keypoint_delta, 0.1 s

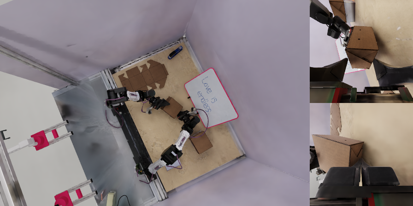R 196 1469 62, -30 53 80, 63 73 -25, 0. L 91 1402 120, 78 35 -52, -29 94 19, 88. Camera 1490, 0 100 9, 100 0 0

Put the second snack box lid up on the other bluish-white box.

R500500500500500500500500500 L501505498493510503500504498
